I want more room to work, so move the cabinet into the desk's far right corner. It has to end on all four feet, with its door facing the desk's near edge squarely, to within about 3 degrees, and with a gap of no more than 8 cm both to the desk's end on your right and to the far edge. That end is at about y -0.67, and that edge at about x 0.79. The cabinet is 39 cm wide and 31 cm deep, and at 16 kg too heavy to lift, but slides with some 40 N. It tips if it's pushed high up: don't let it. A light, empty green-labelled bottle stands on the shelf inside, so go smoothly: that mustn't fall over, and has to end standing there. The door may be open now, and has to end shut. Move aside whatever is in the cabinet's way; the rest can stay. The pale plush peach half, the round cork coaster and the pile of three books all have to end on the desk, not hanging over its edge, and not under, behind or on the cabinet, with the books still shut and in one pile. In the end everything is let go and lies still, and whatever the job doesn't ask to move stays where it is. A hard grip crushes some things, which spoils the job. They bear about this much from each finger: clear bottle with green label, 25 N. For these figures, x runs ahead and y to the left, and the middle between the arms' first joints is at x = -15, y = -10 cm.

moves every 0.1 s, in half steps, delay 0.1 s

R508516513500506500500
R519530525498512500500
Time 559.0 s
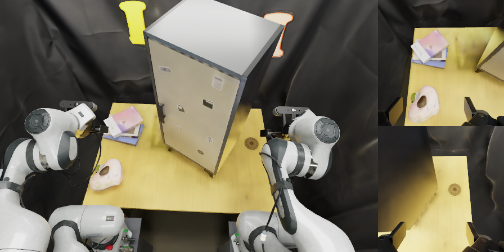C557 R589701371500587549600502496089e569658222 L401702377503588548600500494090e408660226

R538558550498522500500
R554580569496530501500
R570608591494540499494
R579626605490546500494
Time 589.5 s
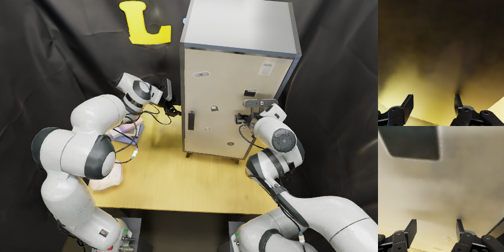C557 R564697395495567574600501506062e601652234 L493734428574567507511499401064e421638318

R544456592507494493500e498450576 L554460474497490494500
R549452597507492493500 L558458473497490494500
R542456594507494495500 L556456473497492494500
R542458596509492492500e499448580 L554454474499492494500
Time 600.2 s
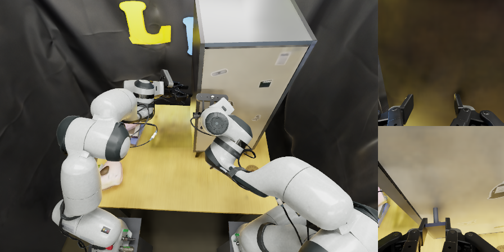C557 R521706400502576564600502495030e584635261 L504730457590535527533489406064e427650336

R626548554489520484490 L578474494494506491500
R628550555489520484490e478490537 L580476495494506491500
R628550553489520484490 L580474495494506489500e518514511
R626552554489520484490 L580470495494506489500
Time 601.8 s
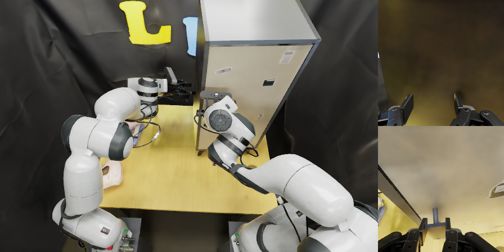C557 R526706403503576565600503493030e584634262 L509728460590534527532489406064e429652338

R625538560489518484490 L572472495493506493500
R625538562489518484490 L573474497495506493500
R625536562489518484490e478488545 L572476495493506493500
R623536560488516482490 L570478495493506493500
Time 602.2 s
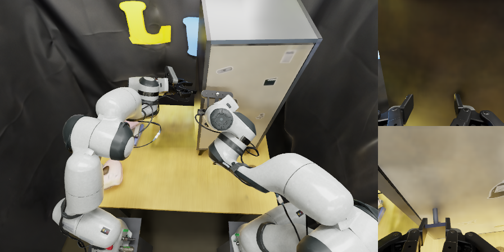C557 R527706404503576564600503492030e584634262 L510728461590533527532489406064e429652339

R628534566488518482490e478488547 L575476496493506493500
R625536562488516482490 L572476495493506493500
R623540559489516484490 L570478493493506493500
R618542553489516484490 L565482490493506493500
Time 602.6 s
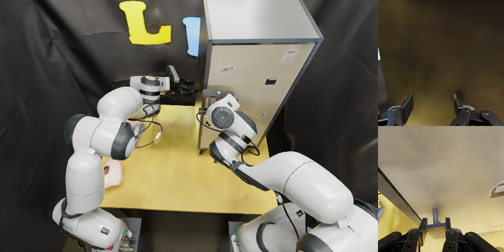C557 R528707406504577564600503491030e584634263 L511727462590533527532489406064e430653339

R622542557489516484490e477490543 L568480493493506493500
R627542562489516484490 L575480498493506493500
R625540562489516484490 L573476497493506493500
R628540564489516484490 L575476498493506495500
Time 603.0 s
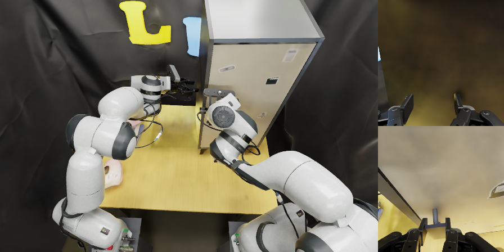C557 R529707406504577564600503491030e583634263 L512727463590533527532489406064e430654340

R628538566489516484490e479488549 L573472497493506495500
R628538564489516484490 L573474497493506495500
R625538562489516484490e478490547 L572470493493506493500e514512508
R625538560489516484490 L570468493493506493500
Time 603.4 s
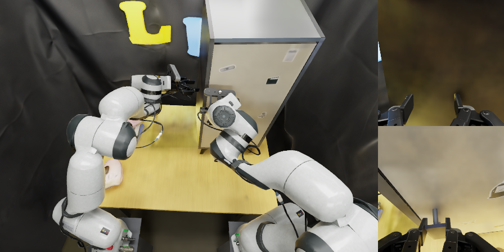C557 R530707407504577564600503491031e583634264 L513726464590533527532489406064e431654340

R628536566489516484490 L573470497493506495500
R623536560489516484490e480490546 L568474493495506495500
R623536560489516484490 L566474492495506495500
R623534560489516484490e480490546 L566476492493506495500
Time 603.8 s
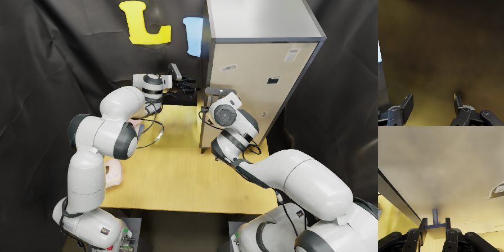C557 R530707408504577564599503490031e583634264 L514726465590533527532489406064e431655341

R629530568489516484490 L573476497493506495500
R629528568489516484490e479490549 L570474495493506493500
R626528566489516484490 L570474495493506493500
R626532564489516484490e478490547 L568476491493506493500
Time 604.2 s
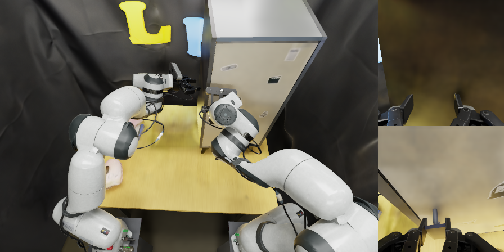C557 R531707408504577564599503490031e583634264 L515725465590533527533489406064e432655341

R624528564489516484490 L568478491493506493500
R626526566489516484490e480490546 L567474490493506493500e511512506
R624526564489516484490 L565472490493506493500
R626528566489516484490 L570474493495506495500
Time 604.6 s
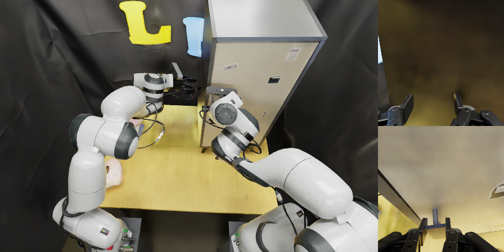C557 R532707409505577564599503490031e583634265 L516725466590533528533489406064e432656341

R624526564489516484490e480490546 L565476490495506495500
R624528562489516484490 L565478490493506495500
R629524568489516484490e479490549 L568478493493506495500
R626524566489516484490 L568480493493506495500
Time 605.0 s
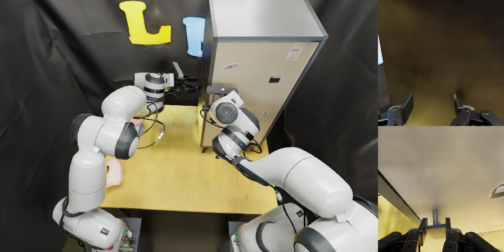C557 R533707410505577564599502490031e583633265 L517725466590533528533489406064e432656342

R624524564491516483490 L565482490493506495500
R629522570489516484490e479490551 L570482493493506495500
R629522570491516483490 L570482493493506495500
R629524568491516483490e479490549 L568480491493506495500
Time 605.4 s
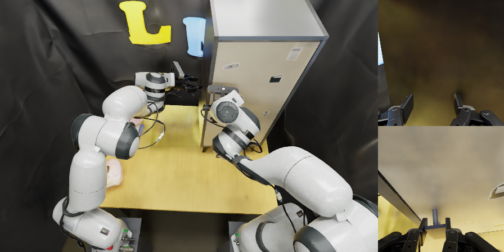C557 R533707410505577564599502489031e583633266 L517724467590533528533489406064e432657342

R626526566491516483490 L568480491493506495500
R624528562491516483490e480490546 L563482490493508495500
R628530566491516483490 L570482493493508495500
R625534560491516483490 L568484491493508495500
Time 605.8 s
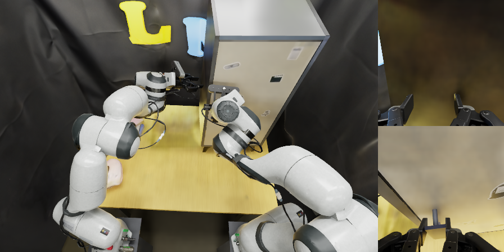C557 R534707411505577563599502489031e583633266 L518724468590532528533489406064e433657342

R622538557491516483490e480492544 L563484490493506495500
R627538560491516483490 L570480493493506495500e516520511
R627540560491516483490 L570476493493506495500
R624542556491516483490 L568474491493506495500
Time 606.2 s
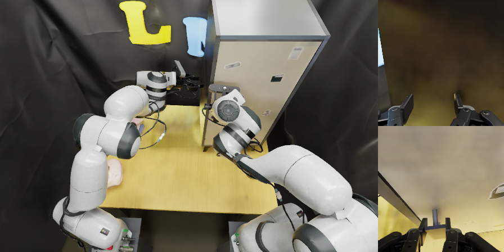C557 R535707411506577563599502489031e583633266 L519724468590533528533489406064e433658343

R625538558491516483490e480492546 L565472490493506495500
R625536558491516483490 L565472490493506495500
R627536562491516483490 L570474493493506495500
R627538560489516484490e481492548 L568476491493506495500
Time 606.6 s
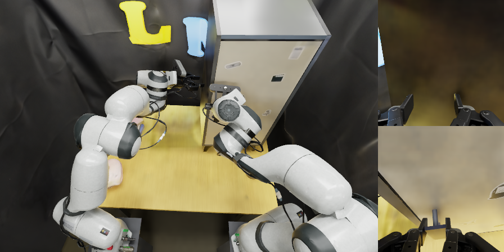C557 R535707412506577564599502488031e583633267 L520723469590533528533489406064e434658343

R625538558489516484490 L568476491495506495500
R630534563489516484490e481492550 L570478493495506495500
R630532563489516484490 L570478493495506493500
R630530563489516484490e481492550 L568480491493506493500
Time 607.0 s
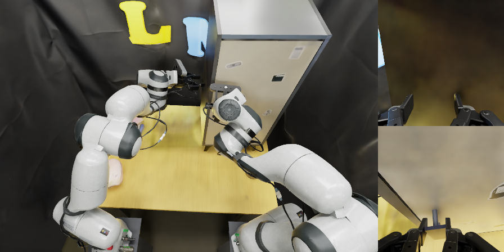C557 R536707412506577564599502488031e582633267 L520723469590533528533489406064e434659343

R628530564489516484490 L568480491493506493500
R627530562489516484490e481492548 L567480490493506493500
R627532562489514484490 L567480490493506493500
R629534561491516485490 L570482493493506495500
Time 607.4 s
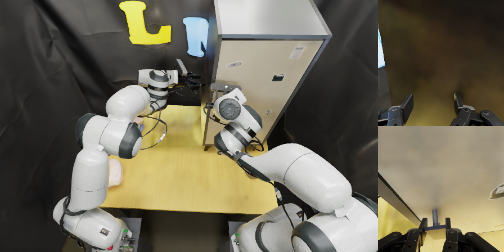C557 R537707413506577563599502488031e582633267 L521723470590532528533489406064e434659344

R624536556491514485490 L565486490493506495500
R627536558491514485490 L566488492493508495500
R624538556491514485490e482492546 L563484490493508495500
R624538556491514485490 L563482490493508495500
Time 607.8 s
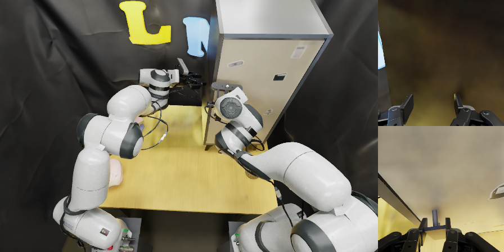C557 R538707414506577563599502487031e582633268 L523722471590532528533489406064e435660345

R627538558489516486490 L568482493493508495500
R629540557489516486490 L568484495493506497500
R631540559489516486490e483492552 L571486497493506497500
R629542557489516486490 L568486495493506497500
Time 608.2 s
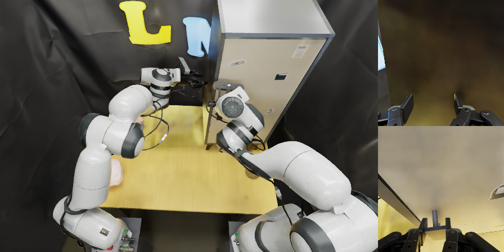C557 R540707415507577564599502487031e582633268 L525722472591532528532489406064e436662345

R626544554489516484490e483492550 L568488493493506495500e517524513
R626544552489516484490 L566484494493506495500
R630548553489516484490e481492550 L568486495493506495500
R628550552489516484490 L568484493493506495500
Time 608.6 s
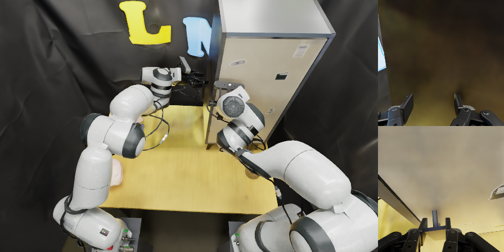C557 R540707416507577564599503487031e582633269 L525722473591532527532489406064e436663346

R628550552489516484490e483492550 L568480491493506495500
R627550550489514484490 L568478491495506495500
R630550551489516484490 L570480493495506495500
R627552550489516484490e483492550 L568480491493506495500
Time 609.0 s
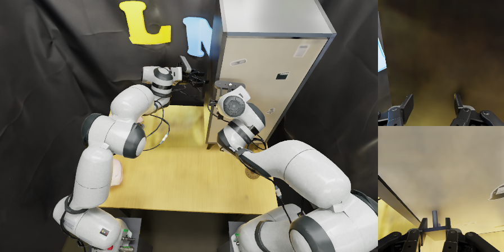C557 R541707417507577564599503486031e582633269 L526721474591532527532489406064e436663347

R627552550489514484490 L568482491493506495500
R627550550489516484490e483492550 L567478490493506495500
R627550550489514484490 L567478490493506495500
R623550546489514484490 L563480488493506495500
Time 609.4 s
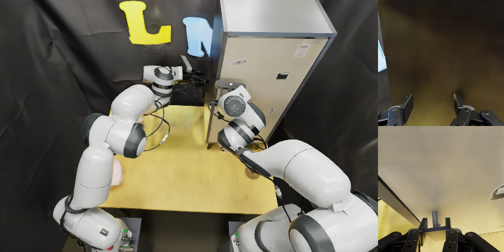C557 R542707417507576564599503486031e582633269 L527721474591532527532489406064e437664347

R627548550487514484490e483494552 L565478490493506495500
R628544552487514484490 L565478490495506495500
R630542555487516484490 L570476493495506495500
R630540555487516484490e484494554 L570474491493506495500e516522509
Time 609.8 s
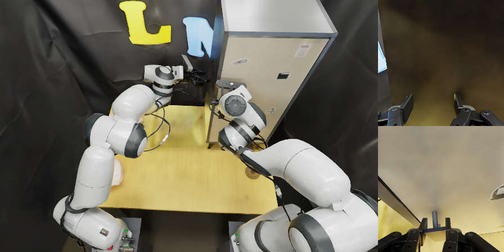C557 R542707418507576564599503486031e582632270 L528721475591532527532489406064e437665348

R630540555487516484490 L568470491493506495500
R625542550487514484490 L565474488493504495500
R630544551487514484490e483494552 L567476490495504495500
R628544552487514484490 L567476490495504493500
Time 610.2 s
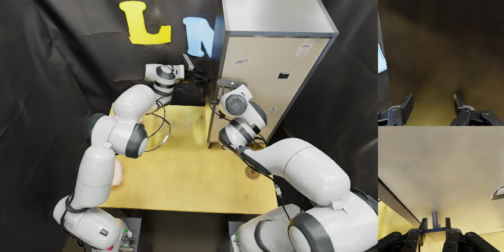C557 R544707419507576564599503485031e581632270 L529720476590533527532489406064e438666348

R630544553487516484490 L570478493495506493500
R627544550487514484490e485494552 L566480492493506493500
R625542550487514484490 L565478490493506493500e516524509
R632538555487516484490 L572474495493506493500
